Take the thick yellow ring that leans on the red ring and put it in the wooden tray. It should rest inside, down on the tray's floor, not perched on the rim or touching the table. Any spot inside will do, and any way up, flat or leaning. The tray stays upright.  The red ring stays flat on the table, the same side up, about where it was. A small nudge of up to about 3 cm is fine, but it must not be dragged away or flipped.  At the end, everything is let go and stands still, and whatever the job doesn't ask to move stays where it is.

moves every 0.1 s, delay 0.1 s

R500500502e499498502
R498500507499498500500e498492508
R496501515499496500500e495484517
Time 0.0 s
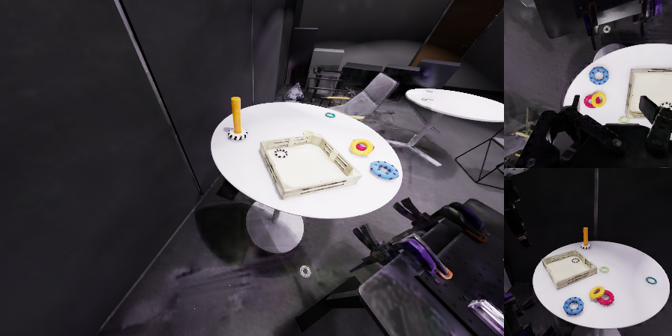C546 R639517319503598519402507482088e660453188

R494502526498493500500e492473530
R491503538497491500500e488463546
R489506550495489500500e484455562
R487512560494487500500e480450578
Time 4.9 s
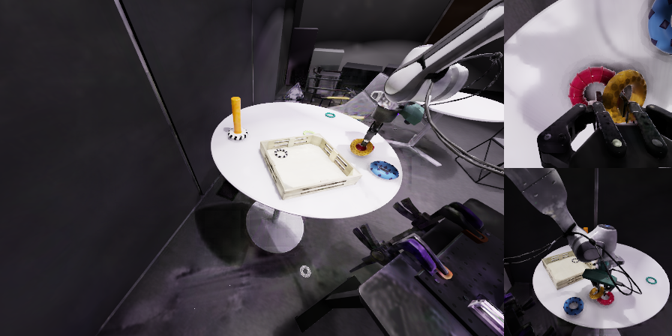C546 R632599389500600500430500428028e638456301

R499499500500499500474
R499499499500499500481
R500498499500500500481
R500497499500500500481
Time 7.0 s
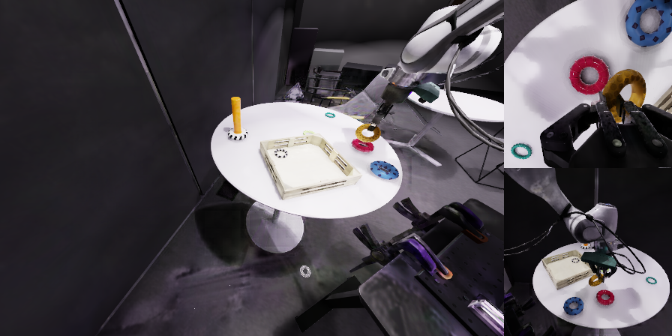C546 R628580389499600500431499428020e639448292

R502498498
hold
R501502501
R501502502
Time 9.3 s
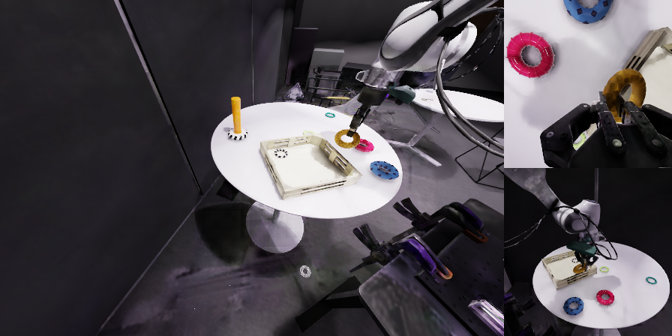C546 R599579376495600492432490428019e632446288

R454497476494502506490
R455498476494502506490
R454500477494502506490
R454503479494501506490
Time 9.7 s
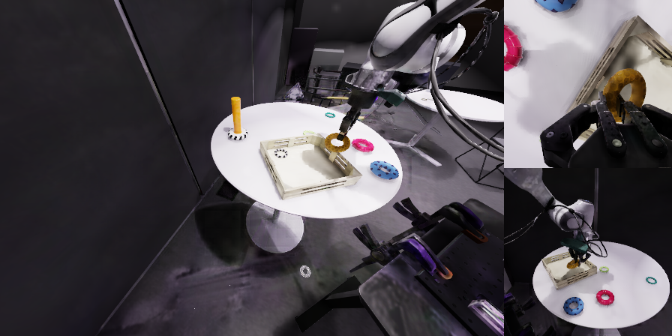C546 R585580368491599487432484428019e629446287

R453506481494501506490
R453510482494502506490
R454514483494502507490
R456520485494502506490
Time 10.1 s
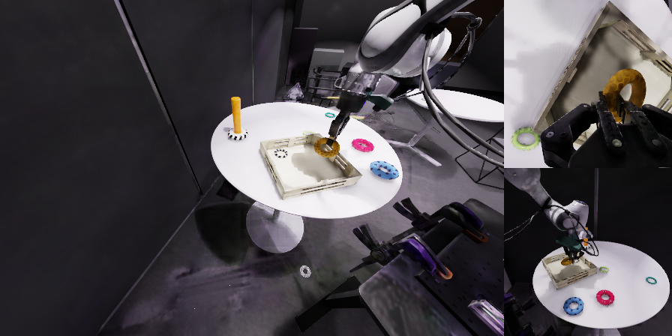C546 R573581361487598483433479429019e626448287

R458525487495502506490
R465533492496502505490
R470539496498503504490
R478541501499503504490
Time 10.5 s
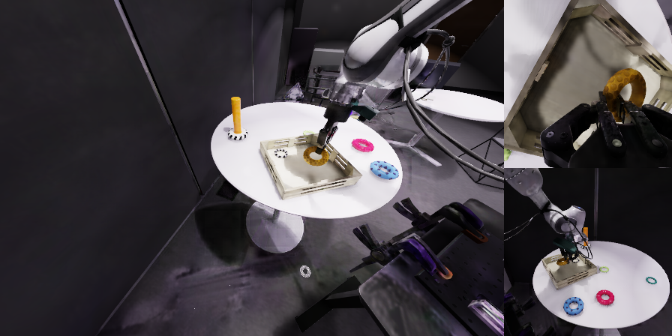C546 R564588356485596477434473430019e623451291

R483540503500503504490
R487532505501503504490
R489525506501503504490
R490517506501502504490
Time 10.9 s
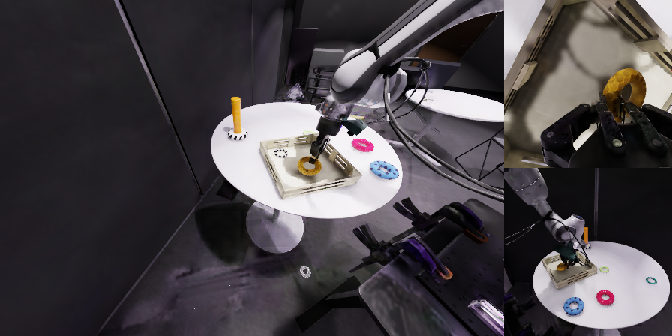C546 R561599355485596476433472431019e620457296

R490511506501502504490
R490506506501501504490
R490503505501501504490
R491503505501501504514
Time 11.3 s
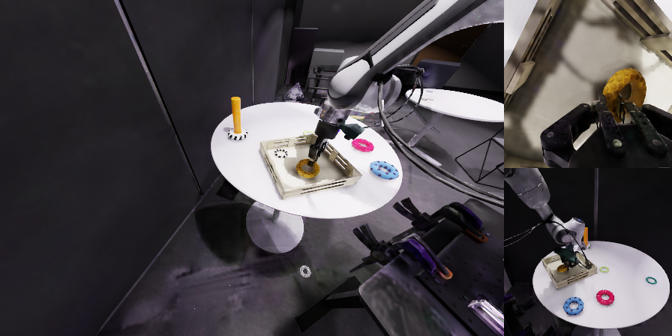C546 R561602355484596476433472431019e619459298

R491503504501501504511
R492503504501501503525
R492503504501501503517
R493502503501501503511
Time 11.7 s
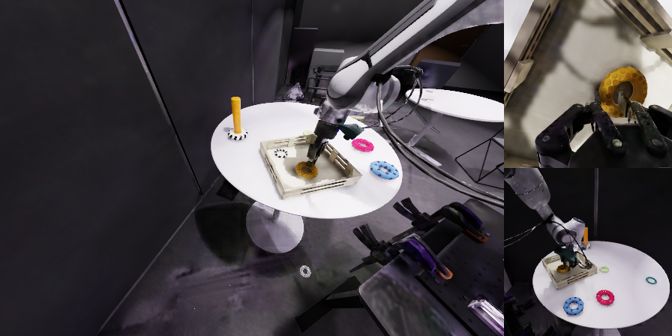C546 R560602356484596477433472432038e619459298

R495501502
R498498501
R500495501
R502486502
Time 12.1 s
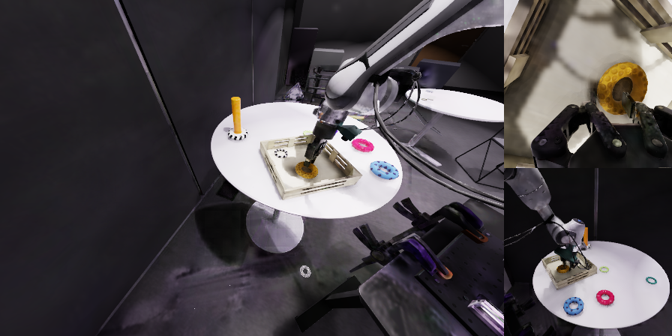C546 R558603356482596477433471432045e618460299

R503478502
R505465502500500500512
R508453501499500500512
R511444499498499499526
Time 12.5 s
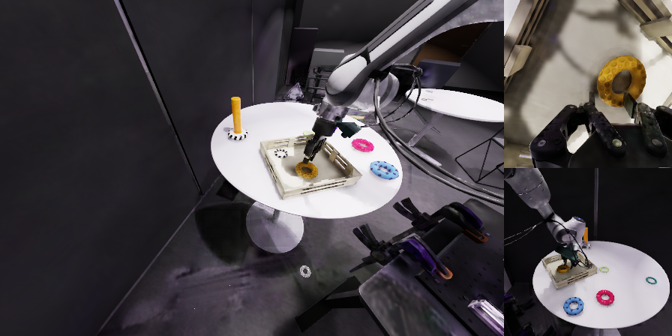C546 R557599359480596479433471431053e619459297

R513439498498500499518
R513445496498500498530
R514453494497500498521
R513469492497500497511
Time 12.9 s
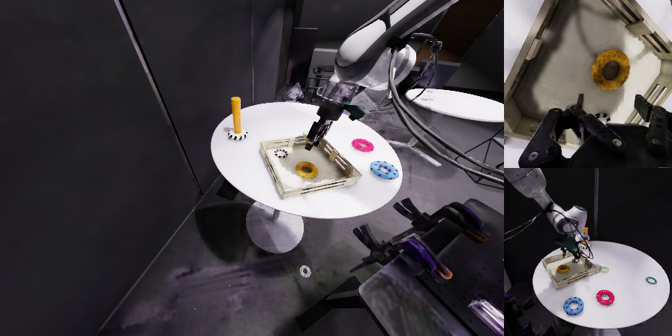C546 R558585361479596480434471431082e622453293

R513482491497501497500
R512490491497501497500
R512494491497501497500
R512494491497501497500
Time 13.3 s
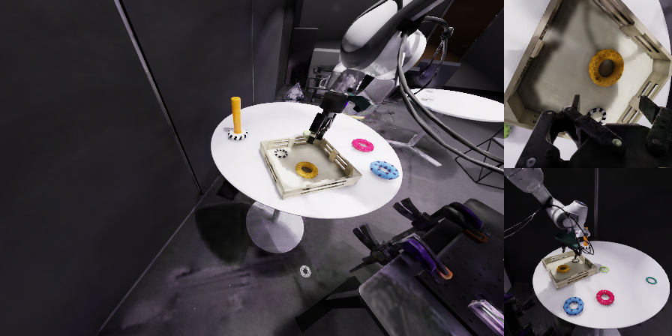C546 R558580361479596480435471430088e623451290

R512494491497501497500
R511494493498501497500
R508494494
R506496496
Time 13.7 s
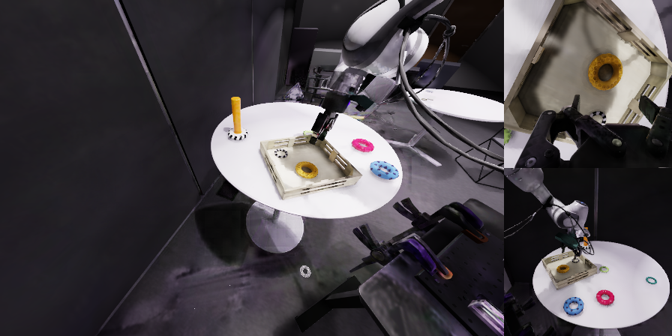C546 R560580360480595477434470431088e624450290

R504498497
R502500499
hold
R499502501
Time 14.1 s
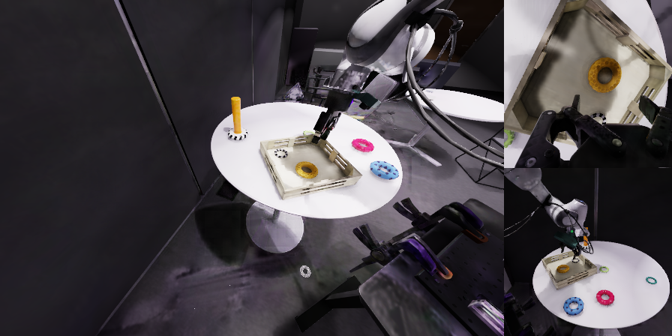C546 R561579359481596477433471432088e624449289

R499502501
R498501501
R498501501
R498501501
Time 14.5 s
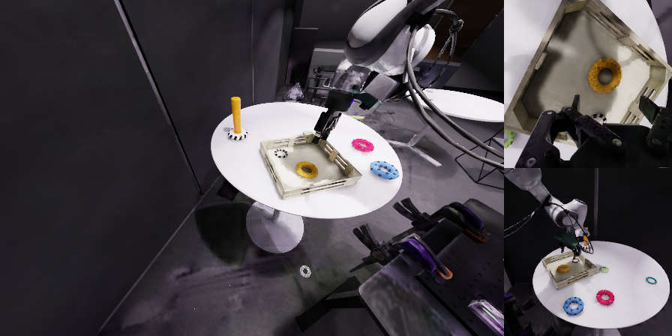C546 R561579359482596477433471432088e624449289

R498501501
R498501501
R498501501
R498501501
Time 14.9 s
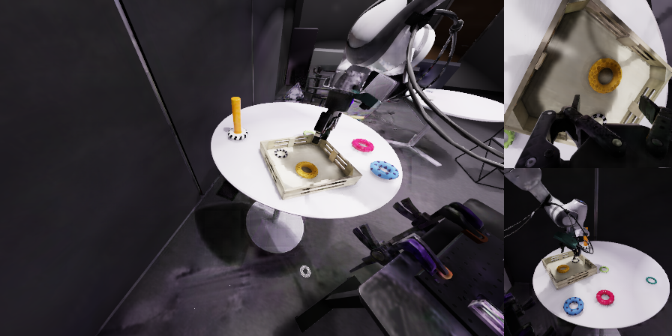C546 R561579359482596477433471432088e624449289

R498501501
R499501502
R499501502
R499501502
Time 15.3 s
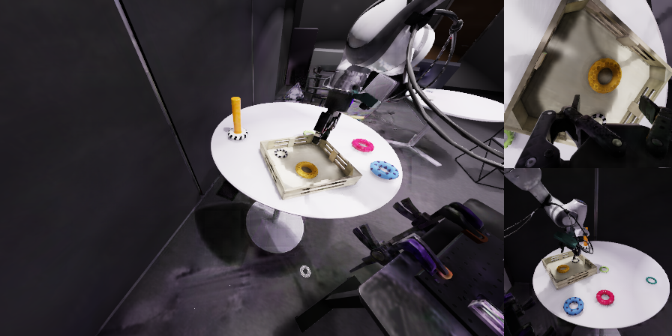C546 R561579358482596477433471431088e624449289

R499501502
R499501502
R499501502
R499501502
R499501502
done
